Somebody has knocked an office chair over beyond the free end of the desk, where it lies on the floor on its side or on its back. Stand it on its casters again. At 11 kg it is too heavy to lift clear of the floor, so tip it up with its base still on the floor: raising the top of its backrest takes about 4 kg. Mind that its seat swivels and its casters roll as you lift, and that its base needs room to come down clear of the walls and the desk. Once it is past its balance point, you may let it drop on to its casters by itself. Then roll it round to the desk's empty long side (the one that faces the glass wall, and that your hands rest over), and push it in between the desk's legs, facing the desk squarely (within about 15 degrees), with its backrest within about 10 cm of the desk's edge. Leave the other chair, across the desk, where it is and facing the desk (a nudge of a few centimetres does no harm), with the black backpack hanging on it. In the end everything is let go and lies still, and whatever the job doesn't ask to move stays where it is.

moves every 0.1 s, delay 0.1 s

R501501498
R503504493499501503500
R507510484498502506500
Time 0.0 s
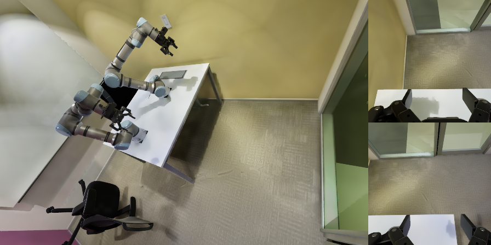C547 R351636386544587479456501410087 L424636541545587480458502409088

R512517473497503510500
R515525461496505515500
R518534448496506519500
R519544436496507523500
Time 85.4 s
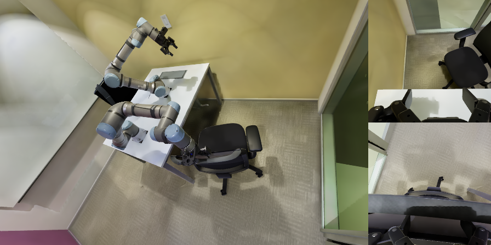C547 R442693337506600497400506501087 L424636541545587480458502409087

R510497522500492500500
R510497522500492500500
R510497522500493500500
R509497522500493500500
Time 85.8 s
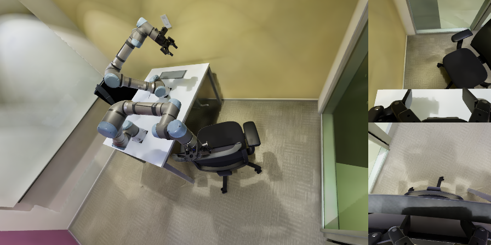C547 R444693343506600497400506494087 L424636541545587480458502409087

R509498522499493501500
R509498523499492501500
R508498523499492501500
R508498523500492500500
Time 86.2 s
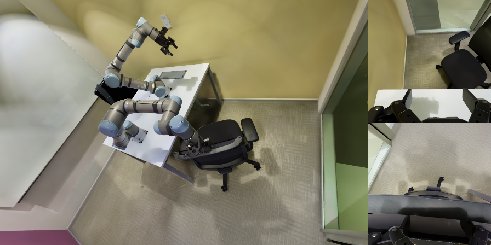C547 R447693348506600497401505488087 L424636541545587480458502409087

R508498523500492500500
R508497523500493500500
R508497523500493500500
R508497523500493500500
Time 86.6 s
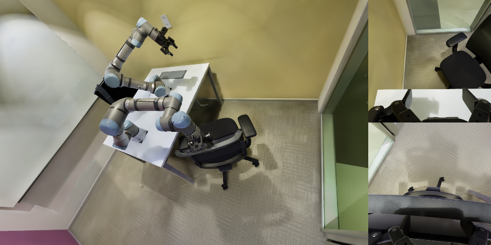C547 R449693354506600498402505481087 L424636541545587480458502409087

R508497523500492500500
R508497523500492500500
R508497523500492500500
R507497523500492500500
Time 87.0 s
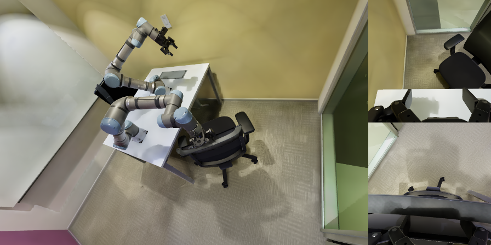C547 R451693359506600498403505475087 L424636541545587480458502409087

R507497523499492501500
R507497523499493501500
R507497523499493501500
R507497523500493500500
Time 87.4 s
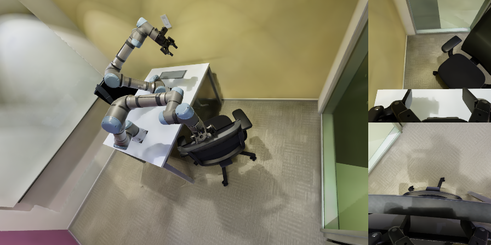C547 R453693365505600498405504469087 L424636541545587480458502409087

R507497523500493500500
R507497523500492500500
R506497524500492500500
R506498524500492500500
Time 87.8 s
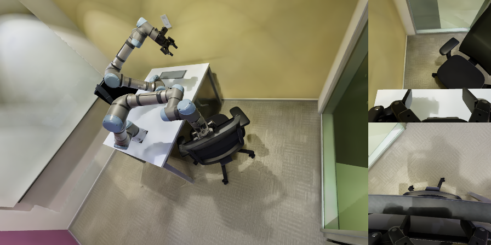C547 R455693370505600498407504463087 L424636541545587480458502409087

R505498524500492500500
R505498523500493500500
R505498523500493500500
R505498524500493500500
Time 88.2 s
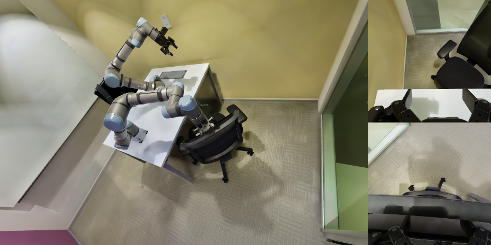C547 R457693376505600499410504457087 L424636541545587480458502409087

R505497524500493500500
R504497524499493500500
R504497524499493500500
R504497524499492501500
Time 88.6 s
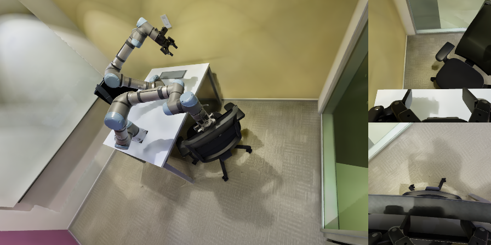C547 R458693382504600499413503451087 L424636541545587480458502409087

R504497524500492501500
R504497523500492501500
R504497523500493500500
R504498523500493500500
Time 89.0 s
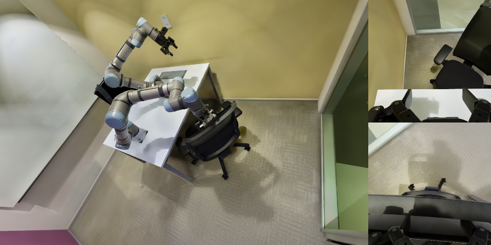C547 R459693388504600499416502446087 L424636541545587480458502409087

R504498524500493500500
R503498524500493500500
R502498525500493500500
R502498525500493500500
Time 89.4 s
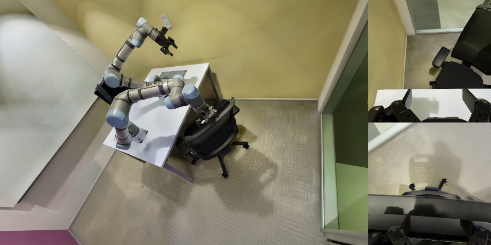C547 R460693393504600499420502441087 L424636541545587480458502409087

R502498524500493500500
R502498524500493500500
R502498524500493501500
R501497524500493501500
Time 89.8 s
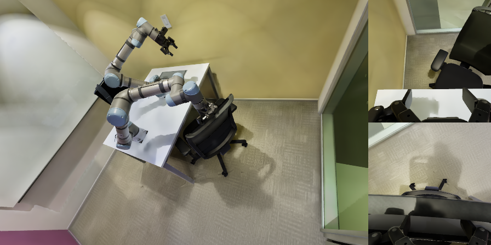C547 R461693399503600500423502436087 L424636541545587480458502409087

R500497524500492501500
R500497524500492501500
R499497524500492501500
R499497524500493501500
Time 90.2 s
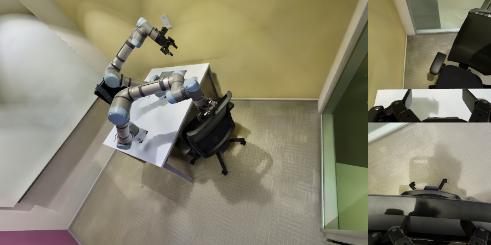C547 R461693405502600500428502431087 L424636541545587480458502409087

R499497525499493500500
R499497524499493500500
R498497524500493500500
R498497524500493501500
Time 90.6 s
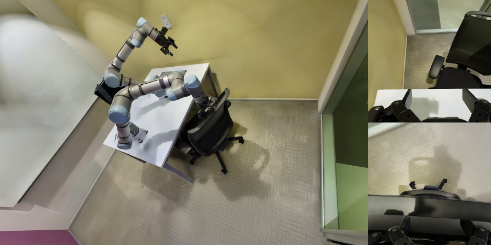C547 R461693411502600500432501427087 L424636541545587480458502409087

R497497524500493501500
R497498524500493501500
R497498524500493501500
R497498524500493501500
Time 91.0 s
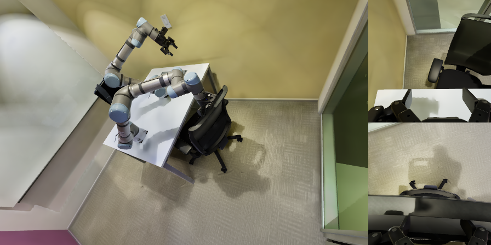C547 R461693417501600500437500423087 L424636541545587480458502409087

R497498524500493501500
R497497524500493501500
R495497524500493501500
R494497523500494500500
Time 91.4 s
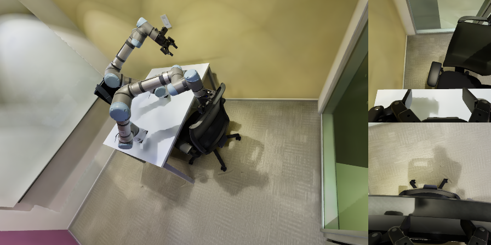C547 R461693423500600500441500419087 L424636541545587480458502409087

R493497523500494500500
R492497523500495500500
R492497523500495500500
R492497523500495500500
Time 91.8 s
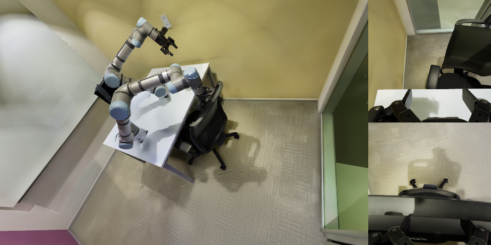C547 R459693429500600500446500416087 L424636541545587480458502409087

R492498523500495500500
R492498522500495500500
R491498522500495500500
R490498522500495500500
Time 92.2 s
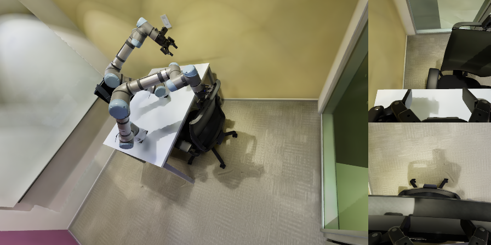C547 R458693435499600500449500414087 L424636541545587480458502409087

R489497521500495500500
R488497521500496499500
R487497521500496499500
R487497521500496499500
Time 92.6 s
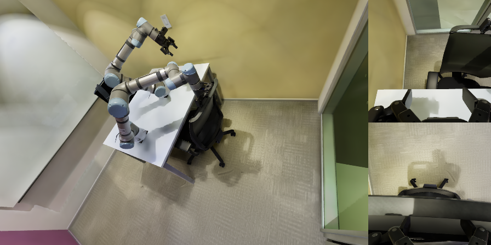C547 R455693440499600500453500412087 L424636541545587480458502409087

R487497521500496500500
R488498520500497500500
R487498518
R485498517500498500500
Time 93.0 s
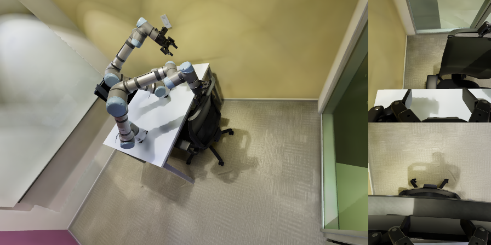C547 R452693445499600500456500410087 L424636541545587480458502409087

R483498516
R481498516
R481497516
R480497516500499499500
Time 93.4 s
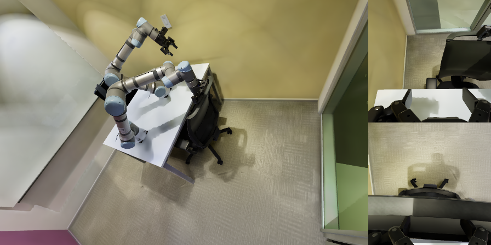C547 R449693449499600500458500409087 L424636541545587480458502409087

R481497516
R481498515
R485498511
R486498510
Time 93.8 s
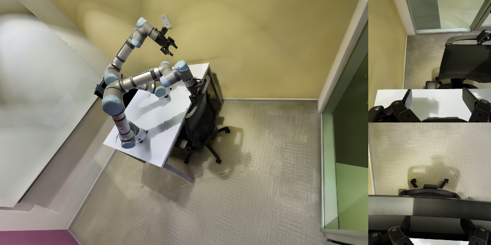C547 R444693453500600500459500409087 L424636541545587480458502409087

R486498509
R486498509
R486498509
R487498508
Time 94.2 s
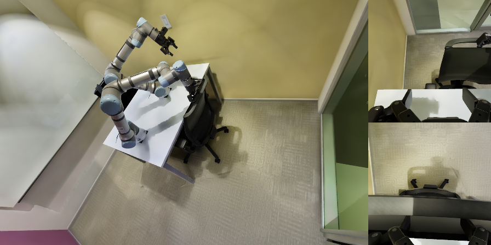C547 R441693456500600500459500409087 L424636541545587480458502409087

R488498508
R489498507
R490498506500500500500
R491498505
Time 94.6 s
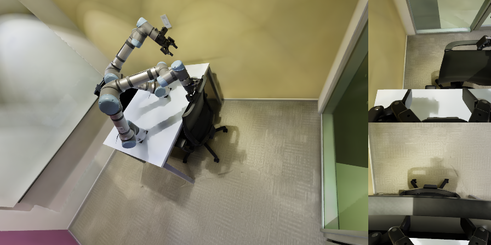C547 R438693458500600500459500409087 L424636541545587480458502409087

R492498505
R492498504
R493498504
R493498503
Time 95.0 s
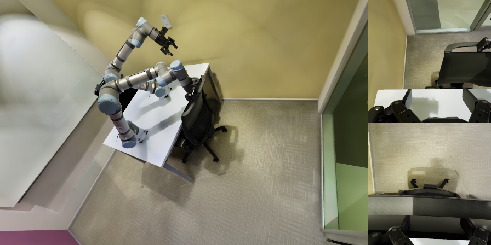C547 R437693459500600500459500409087 L424636541545587480458502409087

R494498503
R495498502
R495498502
R496498502
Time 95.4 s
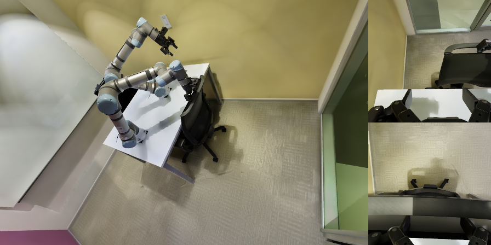C547 R435693460500600500459500409087 L424636541545587480458502409087

R496498502
R496498502
R496498502
R495498502
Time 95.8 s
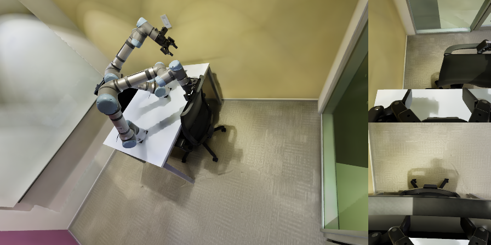C547 R434692461500600500459500409087 L424636541545587480458502409087

R495498502
R495498501
R496498501
R496498501
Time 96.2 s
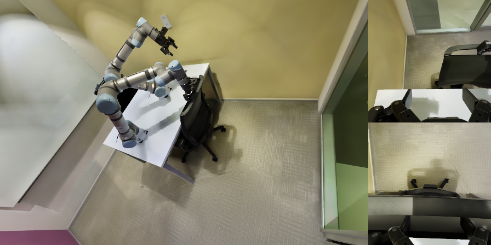C547 R434692461500600500459500409087 L424636541545587480458502409087

R497498501
R498498500
R498498500
R499498500
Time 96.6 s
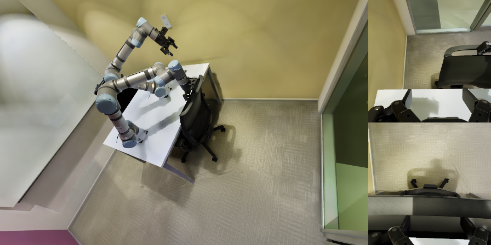C547 R433692462500600500459500409087 L424636541545587480458502409087

R499499499
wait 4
R500494500
R500488500
R500482500
R501478500
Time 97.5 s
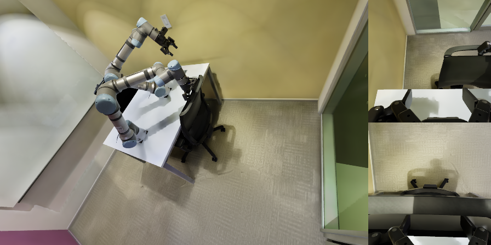C547 R432691462500600500459500409087 L424636541545587480458502409087

R501476500
R501475500
R501474501
R501474501
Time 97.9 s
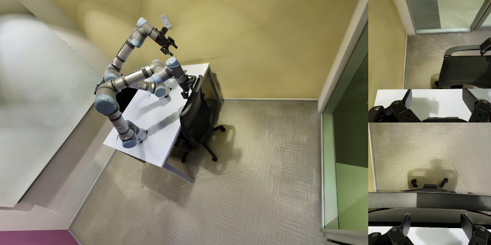C547 R432686462500600500459500409087 L424636541545587480458502409087

R501479501
R501479500
R501479500
R501477500
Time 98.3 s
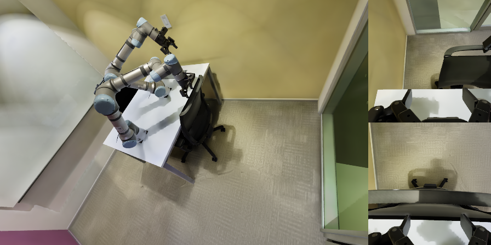C547 R432680462500600500459500409087 L424636541545587480458502409087

R501476500
R501475500
R501475500
R501474500
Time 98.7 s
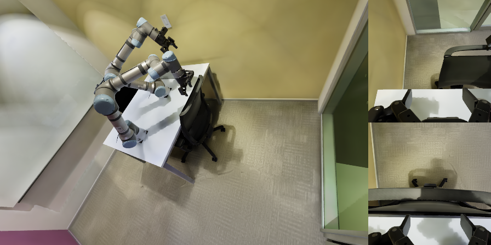C547 R433675462500600500459500409087 L424636541545587480458502409087

R500474500
R500479500
R500485500
R501491501
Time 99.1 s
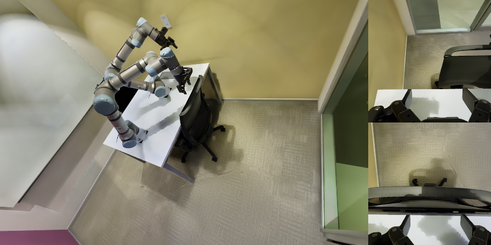C547 R432669462500600500459500409087 L424636541545587480458502409087

R501495501
R501497501
hold
hold
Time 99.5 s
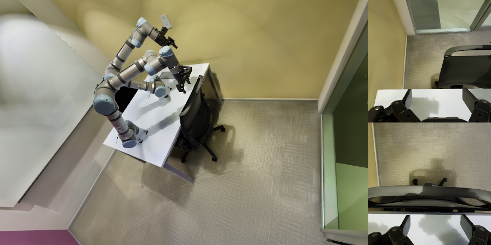C547 R433667462500600500459500409087 L424636541545587480458502409087

hold
hold
R500502500
R500502500
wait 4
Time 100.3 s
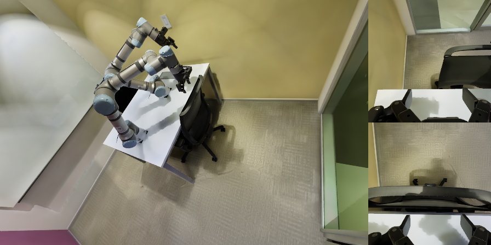C547 R433667462500600500459500409087 L424636541545587480458502409087

hold
hold
hold
hold
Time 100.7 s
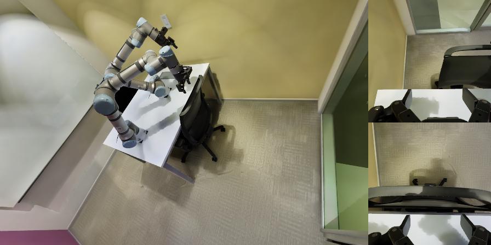C547 R433668462500600500459500409087 L424636541545587480458502409087

hold
hold
hold
hold
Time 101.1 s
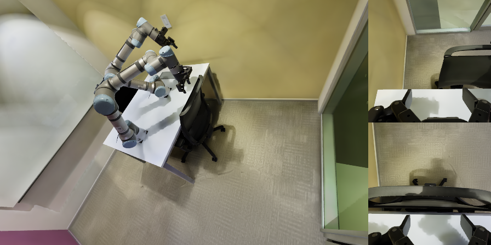C547 R433668462500600500459500409087 L424636541545587480458502409087

hold
hold
hold
hold
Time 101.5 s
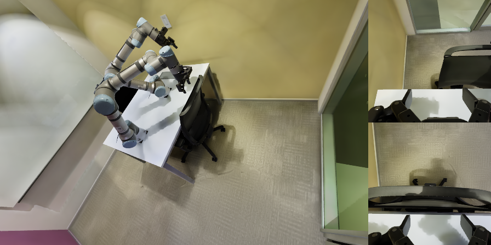C547 R433668462500600500459500409087 L424636541545587480458502409087

done
